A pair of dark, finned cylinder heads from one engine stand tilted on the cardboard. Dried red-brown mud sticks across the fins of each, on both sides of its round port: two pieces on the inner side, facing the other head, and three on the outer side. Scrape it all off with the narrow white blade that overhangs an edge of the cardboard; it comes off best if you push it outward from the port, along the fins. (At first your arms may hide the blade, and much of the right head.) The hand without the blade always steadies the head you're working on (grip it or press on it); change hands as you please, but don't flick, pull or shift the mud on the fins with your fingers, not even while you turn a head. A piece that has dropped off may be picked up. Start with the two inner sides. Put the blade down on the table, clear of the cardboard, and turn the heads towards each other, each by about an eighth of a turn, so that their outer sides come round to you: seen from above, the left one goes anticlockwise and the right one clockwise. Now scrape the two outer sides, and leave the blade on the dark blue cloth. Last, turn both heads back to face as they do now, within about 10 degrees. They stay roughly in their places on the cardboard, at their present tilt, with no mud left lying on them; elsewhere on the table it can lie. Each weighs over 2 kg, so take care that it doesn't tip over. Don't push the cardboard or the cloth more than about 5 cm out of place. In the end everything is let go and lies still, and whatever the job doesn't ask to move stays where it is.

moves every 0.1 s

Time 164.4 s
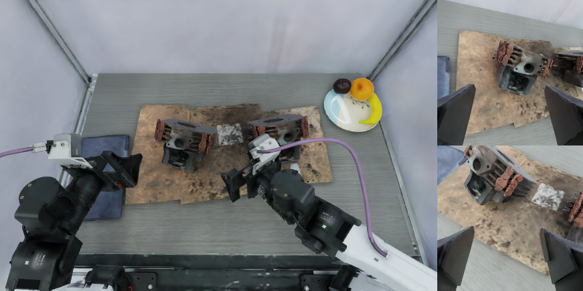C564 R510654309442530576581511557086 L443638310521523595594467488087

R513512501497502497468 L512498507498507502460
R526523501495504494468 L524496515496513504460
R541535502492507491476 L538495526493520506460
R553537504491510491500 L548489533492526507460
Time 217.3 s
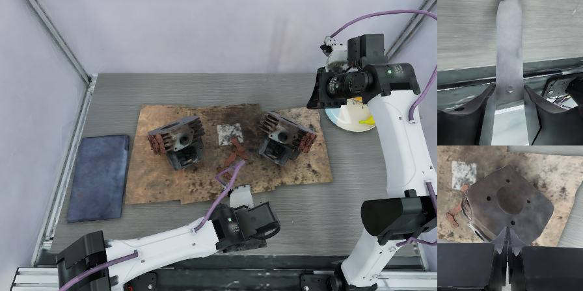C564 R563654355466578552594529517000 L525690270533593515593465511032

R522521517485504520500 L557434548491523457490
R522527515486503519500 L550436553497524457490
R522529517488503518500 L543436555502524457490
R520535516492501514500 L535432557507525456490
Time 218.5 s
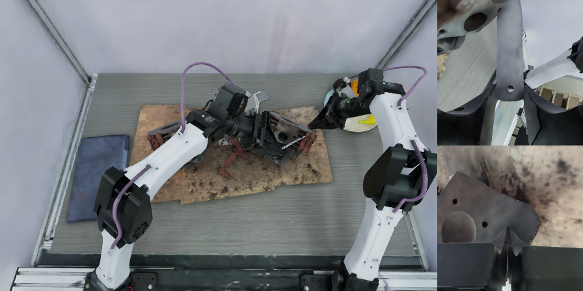C564 R575690358444577530570564468000 L540662322590543492541411479032

R495485504523486489500 L504476515510507487490
R496489502521486489500 L504475510510506489490
R495493501520486489500 L501474508509505490490
R495495500518485489500 L501473507510504490490
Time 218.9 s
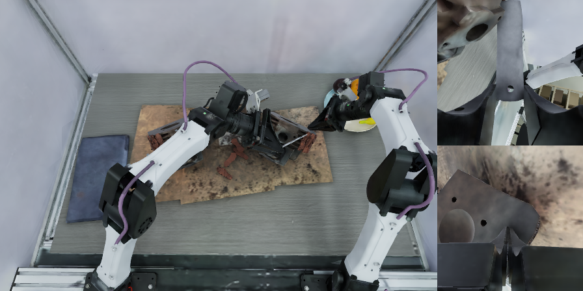C564 R574691357444576534570565471000 L541663324591540490537410477032

R495498497516485489500 L501474507509504490490
R495500496514485490500 L501475506509504491490
R495501495512485489500 L501475506509504491490
R495501495511485490500 L501476506509503491490
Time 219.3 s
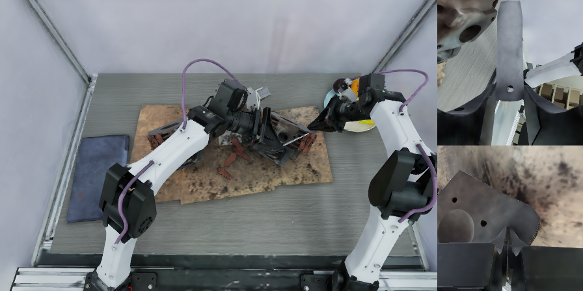C564 R574691358445575538571566473000 L541661324592539489535410475032

R495501495510485490500 L501481506508502493490
R495501495510485490500 L501488503505501495490
R495501495510485490500 L501493500502501498490
R495501495510485490500 L501495498
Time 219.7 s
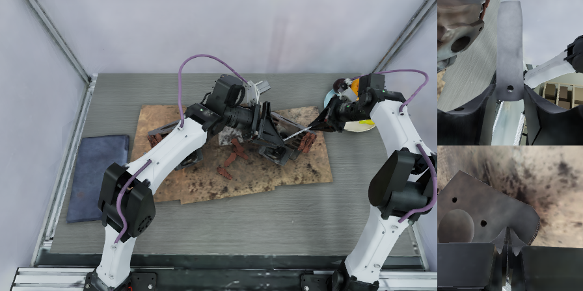C564 R574691358445575538571566473000 L541657326594533490529409469032

R495501495510485490500 L501497498
R495501495510485490500 L501499498
R496501495510486490500 L500501498
R496501495508487492500 L500502497
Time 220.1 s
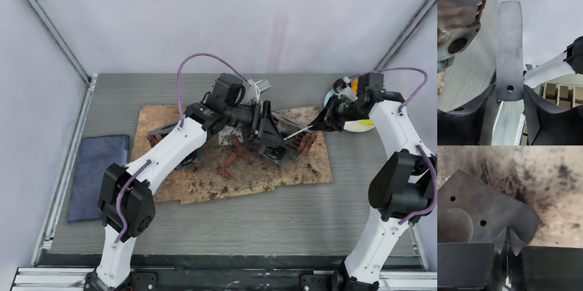C564 R574690358447576539574563478000 L541656326594532490528409468032

R497502495506489495500 L500502498
R497502495504490497500 L500502498
R497502495503491498500 L500502498
R498502496502492498500 L500502498
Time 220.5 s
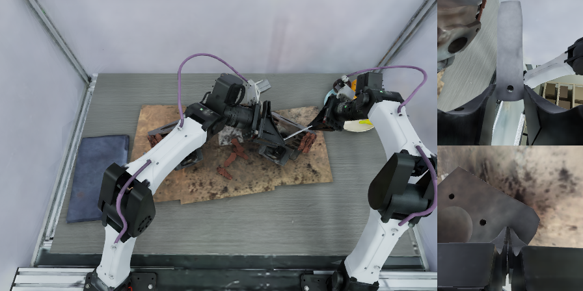C564 R574690358448576540578561484000 L541656326594533490528409468032

R498502497502493499500
R498502496502494499500
R498502496501494499500
R498502496501495499500
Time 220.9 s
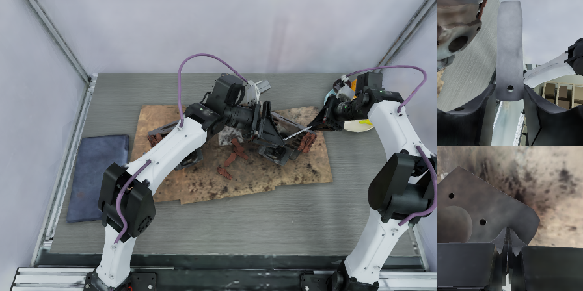C564 R574690358448576540578561485000 L541656326594533490528409469032

R497503496502495499500 L492505491493500504490
R496505495502495499500 L484509481485500507490
R496506493502495499500 L479513477481500510490
R495506493501495499500 L476514473479500510490
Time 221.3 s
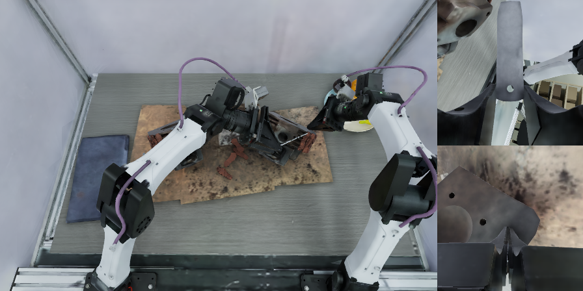C564 R574690358449575541578561486000 L538660323591538486534409477032

R495507492500495499500 L481510482484500507490
R495509490499495500500 L485508491489500503490
R495509490498495500500 L490507501493500501490
R495509490498495500500 L493509505495500500490
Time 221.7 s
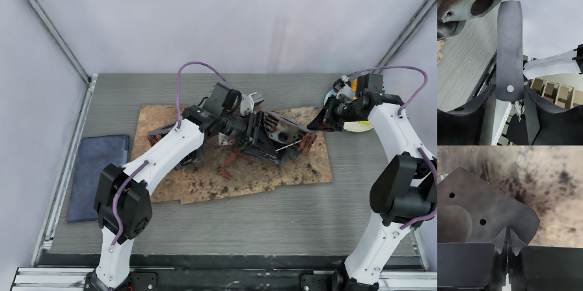C564 R574690358449575542578561487000 L535662321590541484539409485032

R495509490497495500500 L495510507496501500490
R495509490497495500500 L497511508497501499490
R495509490497495500500 L501512509
R495509490497495500500 L503512509499501499490
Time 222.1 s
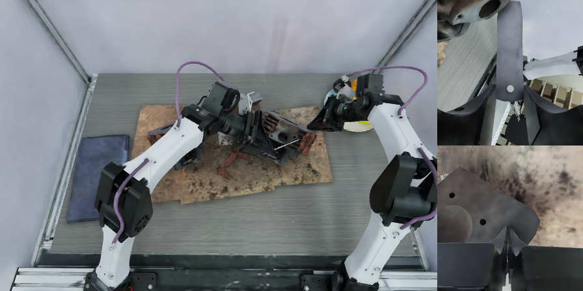C564 R574690358449575542578561487000 L535663322590541484539409486032

R495509490497495500500 L507511510500500499490
R495509490497495500500 L509510509501499500490
R495509490497495500500 L514509505503496502490
R495509490497495500500 L518509502504493505490
